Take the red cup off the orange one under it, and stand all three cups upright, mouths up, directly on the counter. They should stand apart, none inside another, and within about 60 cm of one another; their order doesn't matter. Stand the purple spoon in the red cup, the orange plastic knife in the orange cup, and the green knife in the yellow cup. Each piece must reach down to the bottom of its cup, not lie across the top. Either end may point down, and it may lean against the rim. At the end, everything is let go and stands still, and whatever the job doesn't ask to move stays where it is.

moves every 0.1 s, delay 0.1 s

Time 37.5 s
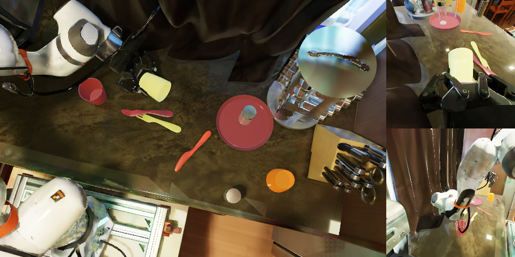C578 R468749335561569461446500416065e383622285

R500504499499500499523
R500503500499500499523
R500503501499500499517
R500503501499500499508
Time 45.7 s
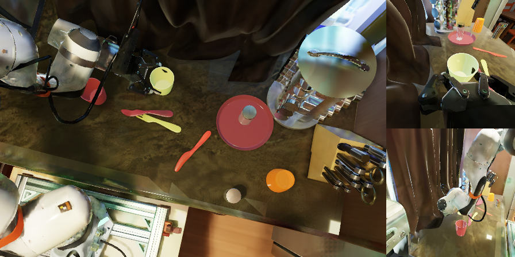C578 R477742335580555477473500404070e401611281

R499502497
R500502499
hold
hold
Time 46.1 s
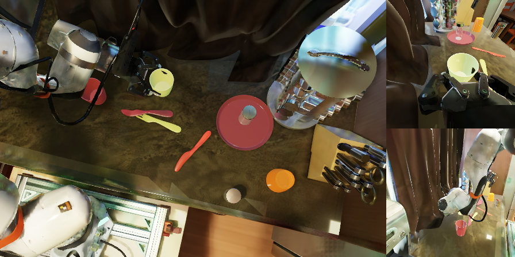C578 R477742334580556477473500404070e401611281

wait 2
R501504500499500498490
R500508499498500496490
R500508499498500496518
R501507500499500496518
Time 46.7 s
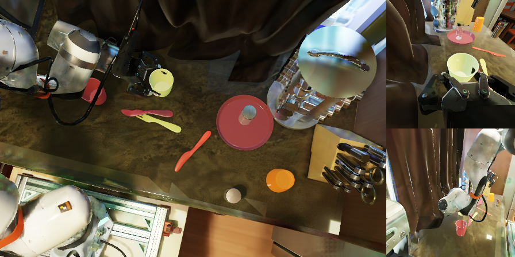C578 R476743334580556477473499404070e401611281

R502505501499500496518
R502503502500500496513
R502502502500500496500
R502502502500500496500
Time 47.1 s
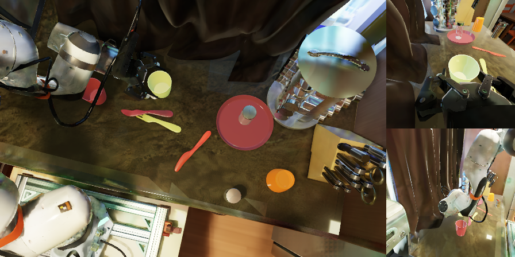C578 R476744334580555477473499404088e400612282

R502502502500501497500
R502501502
R502500503
R501498502
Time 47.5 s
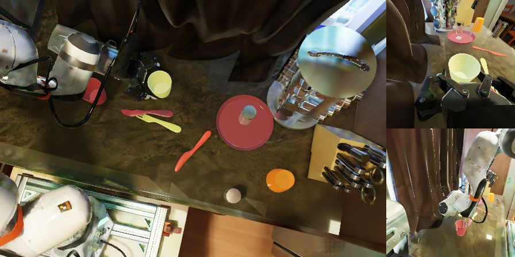C578 R477745334582553477473500404088e399613283

R501498500
R500498499
R492488500
R485478502
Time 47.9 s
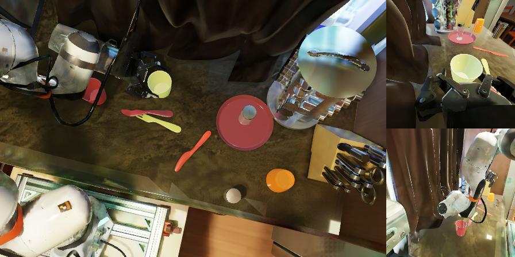C578 R477745335582552477473500404088e399614283

R481466500
R479457497
R493458486499501504500
R507462475499502506500
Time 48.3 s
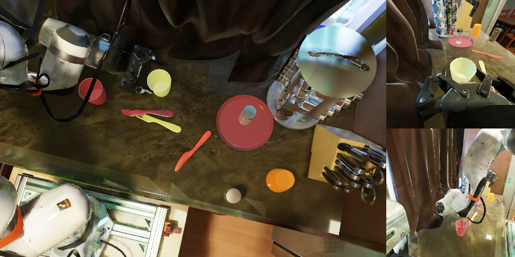C578 R473735337584549477473502404088e399610279

R522473464499503507500
R531481460499502507500
R534488459499501506500
R533493460499501507500
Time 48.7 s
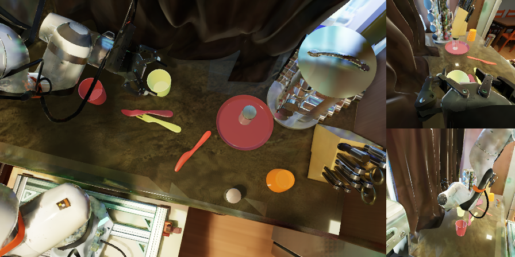C578 R480728330582550473468502405088e404604272

R532496462500500507500
R531499464501500508500
R531501466502500508500
R531503466502500509500
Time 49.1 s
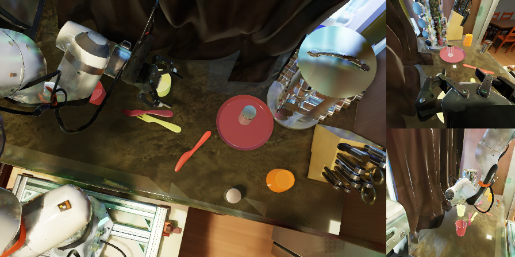C578 R492725319581549469465501406088e410601268

R531503467502500508500
R530504467502500508500
R529505468502499508500
R529505469503499509500
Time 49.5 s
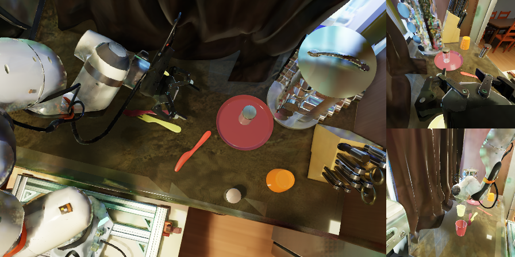C578 R503724310580550467461500408088e416599264

R529506469503499509500
R529506469503500509500
R529506469503500509500
R529506469502499508500
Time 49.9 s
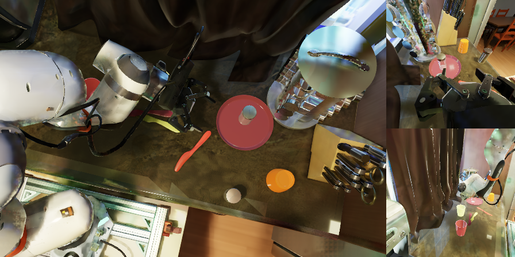C578 R514724300578552465458501409088e421598261

R529506470502499508500
R529507470502499508500
R529507470503499508500
R530507471503499507500
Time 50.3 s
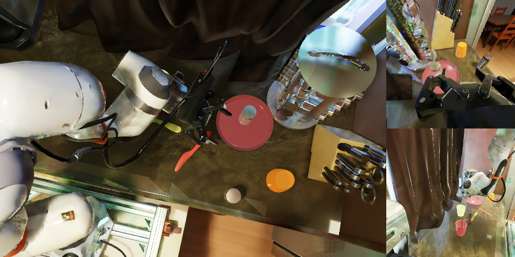C578 R525723291576554463456500410088e425597259

R532507471503499507500
R533507473502499507500
R535508474501499506500
R536508474501499505500
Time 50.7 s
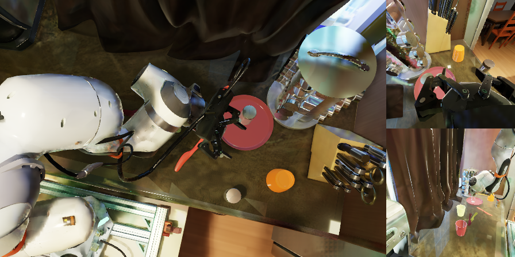C578 R535724281573557462453501412088e428598258

R537510474501499504500e516510517
R537512475501499504500e518513520
R527511483500498504500
R523513487500498504500
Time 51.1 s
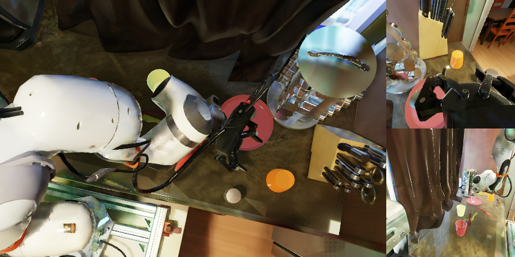C578 R546725272571558460450501414088e432600262

R520514491500497504500
R519515492501497504500
R516514493501497504500
R513515494501497504500
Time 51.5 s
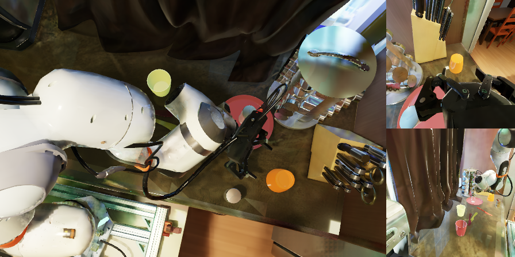C578 R552727267570559459448501414088e435603267

R511515497501497504500
R509514499501497504500
R508514499502497504500
R507513499502498504500
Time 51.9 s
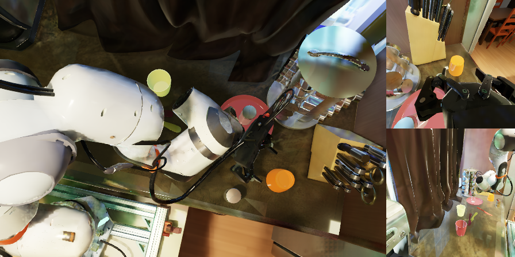C578 R555729265569559458448500414088e437606270

R506513499502498504500
R506513499502498503500
R503512500503498503500
R501511501503498503500
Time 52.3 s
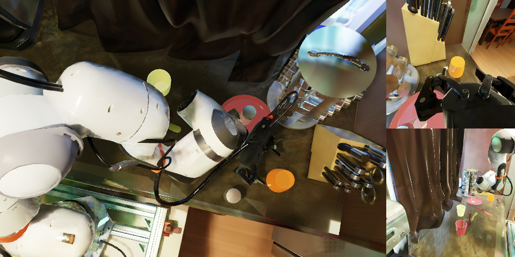C578 R558730264569559458448499414088e439608272

R499510502503498503500
R499509503503498503500
R498508503503498503500
R498508503503498503500
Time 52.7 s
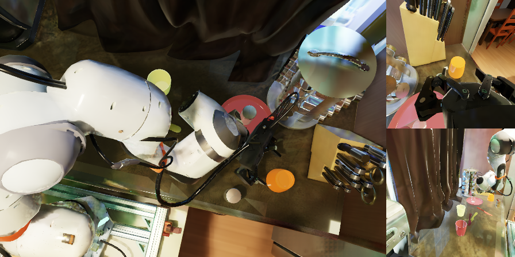C578 R558731264569559458448499414088e439609273

R499506502502498503500
R499504501
hold
hold
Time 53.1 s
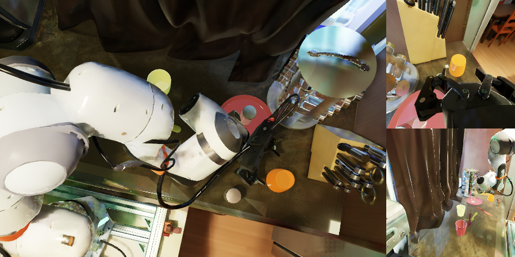C578 R558733264568562460450500414088e440609273

hold
hold
hold
hold
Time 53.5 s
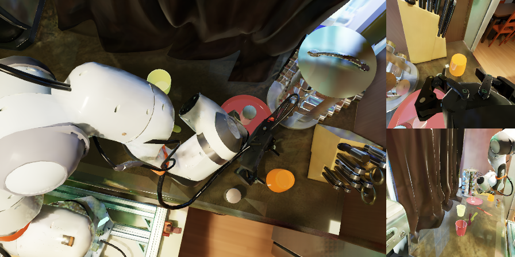C578 R558733264568562461450500413088e441609273

hold
R507505495
R514512491
R521520486
R526526484
R527528484
R527528486
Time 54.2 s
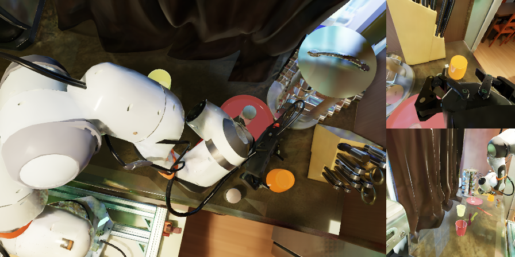C578 R562737260567563461450499413088e445613276

R524525490
R522522493
R517517496
R514513497
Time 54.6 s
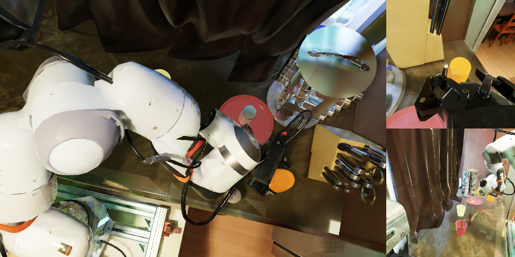C578 R568743256567562460450498413088e451620280

R510509499
R507507500
R505505500502501499460
R503504501502501499460
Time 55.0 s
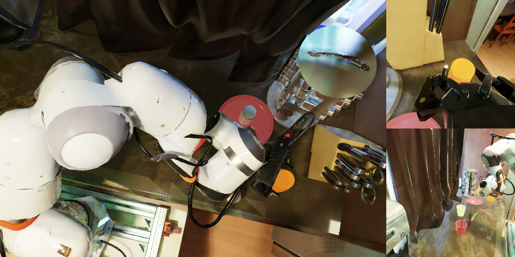C578 R571745256568562460450498413087e454624281

R502503501502501499460
R501503501501501500460
R501503500501501500460
R501503500501501500460
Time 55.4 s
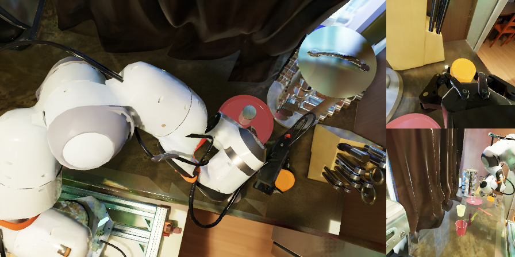C578 R571745256568562460450499413064e454624282

R500503500501501500460
R500503500501500500460
R499503500
R499503500
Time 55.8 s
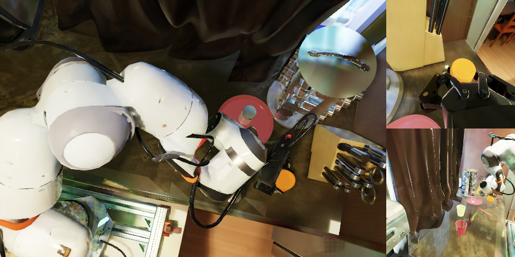C578 R572745256568562460450500414064e454624282

R499503500
R499503501
R497492501502502504490
R495482501504504508490
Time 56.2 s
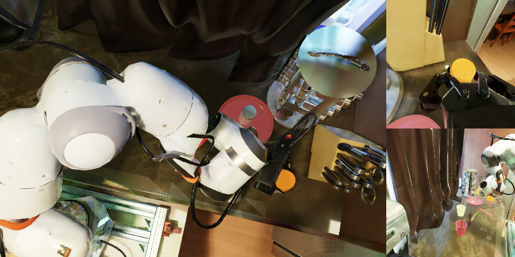C578 R572745256568562460449500414064e455623280

R485472503507506513490
R473464503510507516490
R459460503512508518490
R448460501512508520490
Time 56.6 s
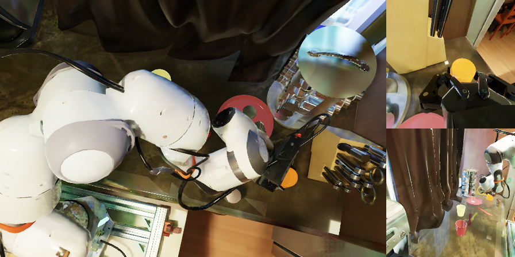C578 R572743258559571461444502417064e455619275

R439465504512508521490
R433472508512508522490
R432479513512507522490
R432484516512507521490
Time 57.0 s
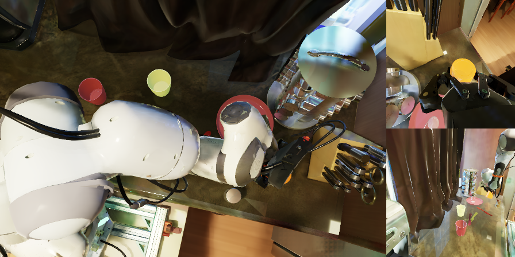C578 R560734262542585469435504424064e450605258

R434489518512507521490
R435491520513507521490
R437494521513506521490
R439494523514506520490
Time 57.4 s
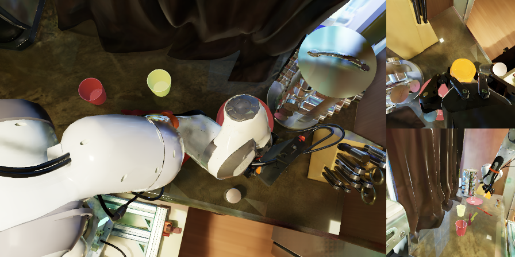C578 R549732269528593477428504431064e445600251

R440496524515506520490
R440496525516505520490
R441497527516505519490
R441497528517505519490
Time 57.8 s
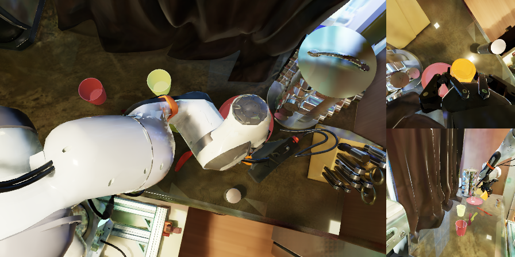C578 R538732278512599490421504439064e442598248

R442497530518505518490
R442498531518504518490
R444499532519504517490
R444499533519504516490
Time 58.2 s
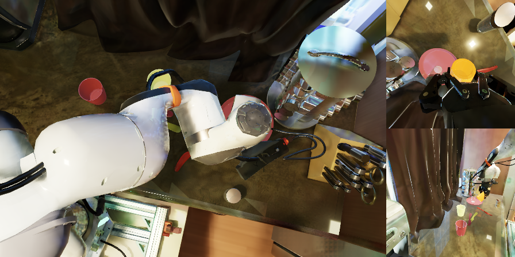C578 R527733289498600509415503448064e440598248

R446501535520504515490
R448502536521504515490
R451505538522504514490
R456507539522503514490
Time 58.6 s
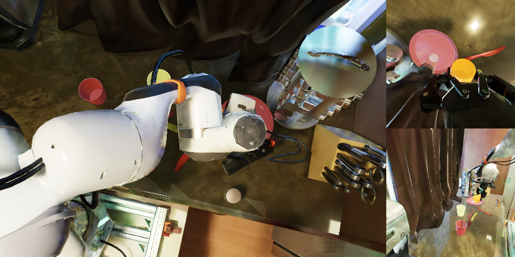C578 R517736300489595528410502457064e440598249

R462513539522503513490
R468516538521503511490
R475514529516501509490
R480513526515500507490
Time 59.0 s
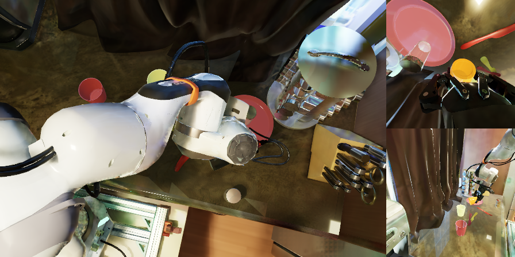C578 R511740308484588544407501464064e442599251

R484510526515500506490
R486508526515500506490
R486506523514499505490
R488502518512497504490
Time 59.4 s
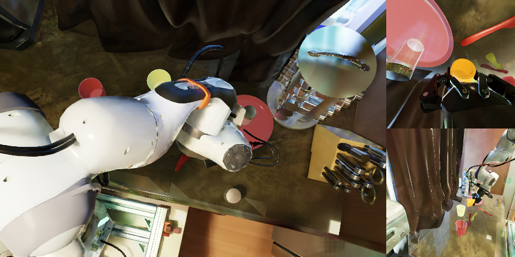C578 R508745314482582554405499470064e446602255

R489501516512498503490
R490500514512498503490
R490501513513499502490
R490501512513499502490
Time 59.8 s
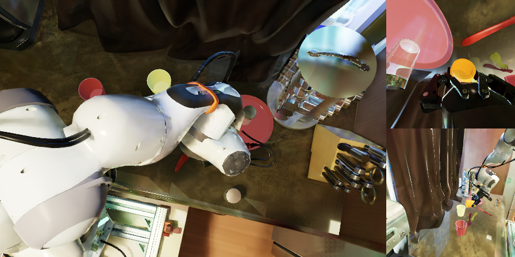C578 R508748315481579558404499471064e449604257

R490502512513499502490
R490500512512498502490
R491497512510497501490
R492494512509497501490
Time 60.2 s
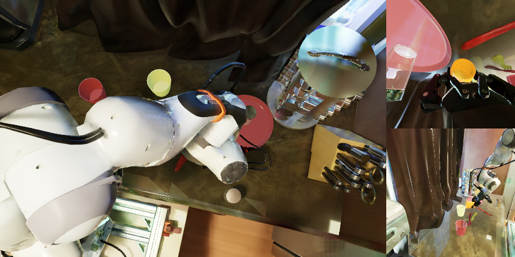C578 R508751315481575564403498474064e451606258

R492492512508497500490
R491492512507497500490
R490492511507496500490
R492493508505497500490
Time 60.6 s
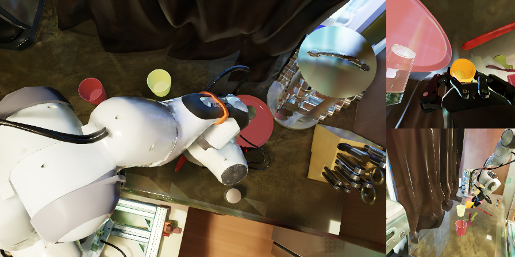C578 R507750317480572567404499473064e452607258

R494495505504498499490
R497497502
R498498500
R497499498
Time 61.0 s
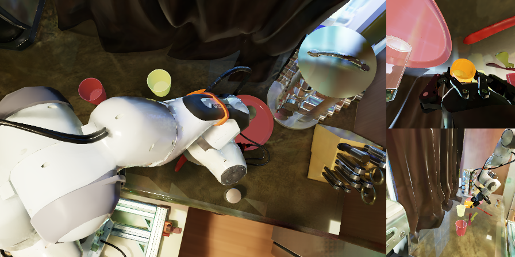C578 R506749319480570569404500471064e452607258

R498499498
R498499498
R498499498
R499498498
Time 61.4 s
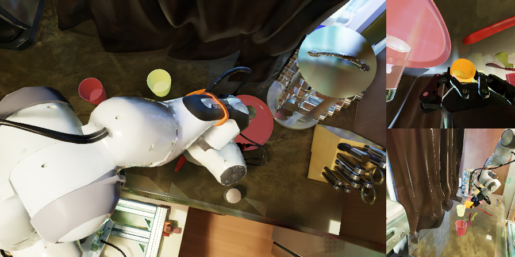C578 R506749319479570569404500471064e452607258

R500498499
R500498499
R500497500
R499498500
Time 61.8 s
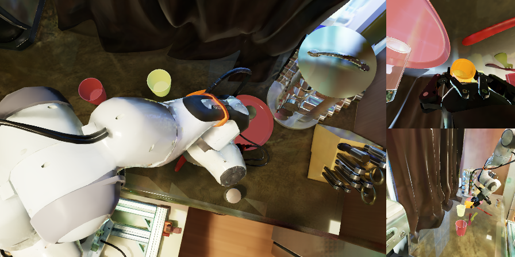C578 R506749318480570569404500471064e452607258

R499498501
hold
hold
hold
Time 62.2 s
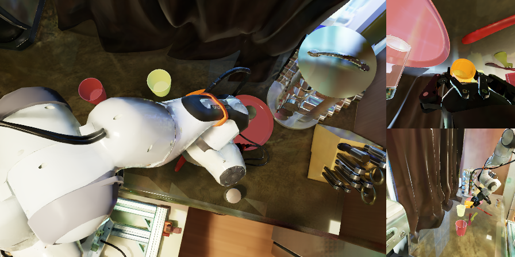C578 R505749319480570569404500471064e452606258

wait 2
R500505500
R500509500501500501490
R500509500501500501524
R500508500500499501524
R501508500500499501524
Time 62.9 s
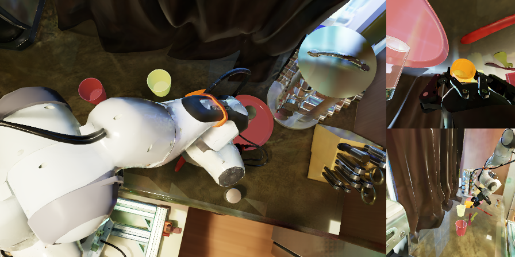C578 R505749318480569569404500472067e452606258

R501507500500499500518
R502507500500499500508
R502507500
R502506500
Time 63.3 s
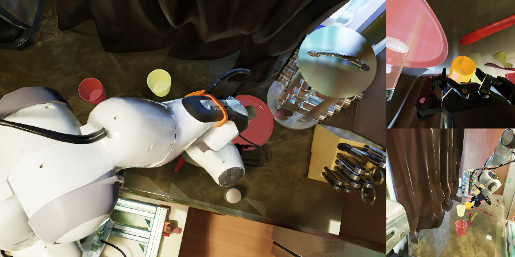C578 R505749318480569569404500471088e452606258

R502505501
R504503502
R504501502
R503500501
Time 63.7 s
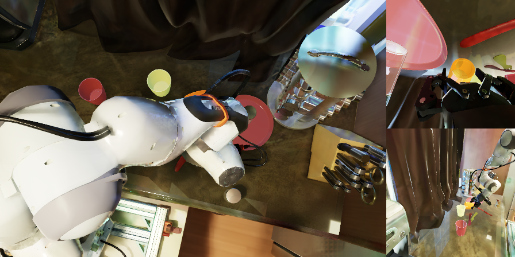C578 R505751318479569569404500471088e453607259

R502499501
R501499500492501498500
R500498500484500496500
R499498500476500493500
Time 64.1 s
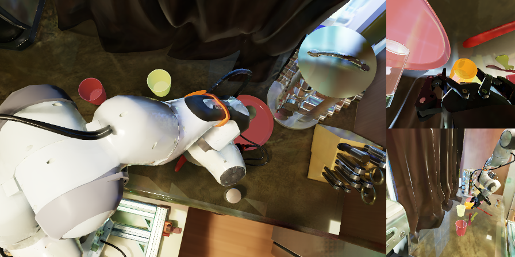C578 R506751318479570568404500471088e453607260

R497495502472500492500
R496491504471501491500
R497489502471502490500
R499489499471503489500
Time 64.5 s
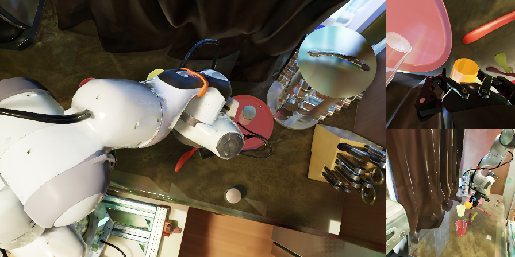C578 R505753319483588544405498469088e446606263

R500490496472503489500
R500491495473503488500
R500491496474503488500
R500491498474503488500
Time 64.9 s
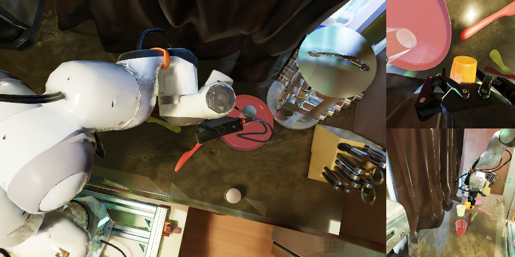C578 R505752318491598515405496469088e440605267

R500492501474502488500
R500495503474502488500
R502496505474502489500
R505498506473502489500
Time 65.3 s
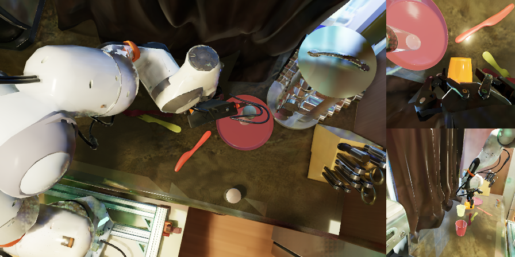C578 R504750317499600492405497470088e434606271

R506498506473501488500
R508498507474501488500
R508498508476501488500
R508498508481501490500
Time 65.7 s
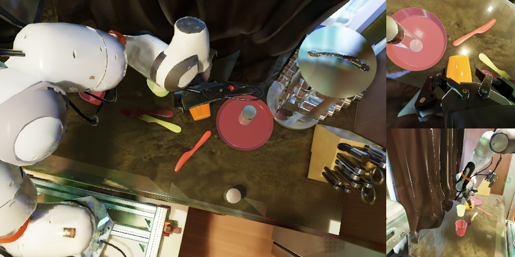C578 R503750316506594467404496471088e429611281

R508498508485500491500
R508497507490500492500
R507495506494500493500
R505494506497500495460
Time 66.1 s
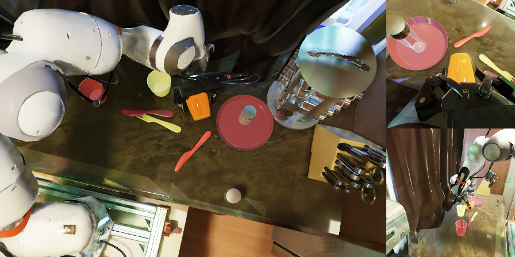C578 R505751317511587453404496471088e426617288

R503493506498500496460
R502493506499501496460
R501494506500500496460
R500495506500500497460
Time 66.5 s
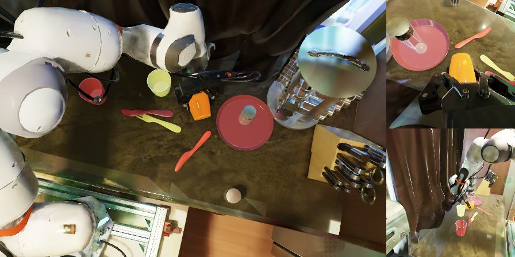C578 R506751317513587452404498471068e426618289

R499497504500500498460
R499498502500500499460
hold
hold
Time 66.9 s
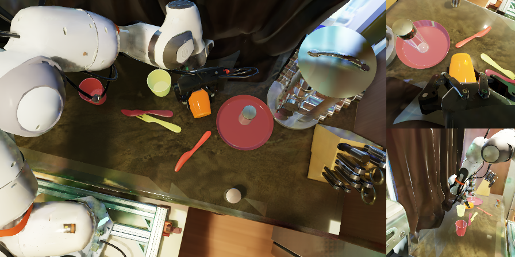C578 R505750318515586451404500471068e425618289

hold
hold
R499495500505500502490
R498490500510501503490
R498486501518501506490
